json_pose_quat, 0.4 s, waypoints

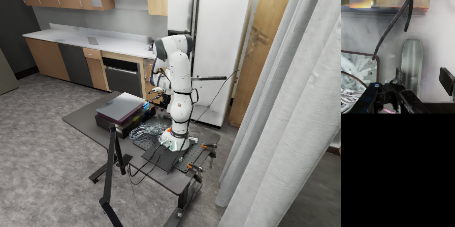R 223 309 75, -21 7 -97, 97 9 -21, 58. Camera -800 -475 956, 67 47 -58, 57 -82 0
{"arm": {"position": [0.223, 0.309, 0.075], "rotation": [0.102, -0.673, -0.731, 0.048], "gripper": 0.058}}

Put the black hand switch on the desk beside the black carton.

{"arm": {"position": [0.223, 0.313, 0.080], "rotation": [0.107, -0.673, -0.730, 0.047]}}
